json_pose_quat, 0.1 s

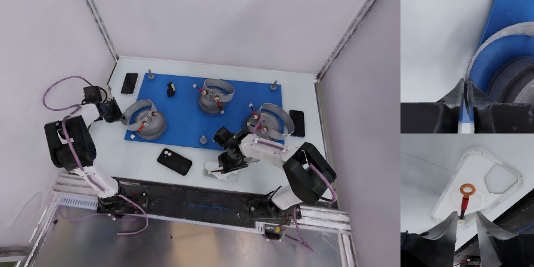R 158 -104 40, 0 0 -100, -94 -33 0, 26. L 396 374 55, 57 -12 -81, 23 -92 30, 5. Camera -149 -25 937, 47 3 -88, 3 -100 -1
{"right": {"position": [0.158, -0.104, 0.040], "rotation": [0.002, -0.815, 0.579, 0.000], "gripper": 0.026}, "left": {"position": [0.396, 0.374, 0.055], "rotation": [0.113, 0.939, 0.158, 0.285], "gripper": 0.005}}

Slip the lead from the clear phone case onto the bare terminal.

{"right": {"position": [0.160, -0.102, 0.024], "rotation": [-0.003, -0.815, 0.580, 0.001]}, "left": {"gripper": 0.000}}
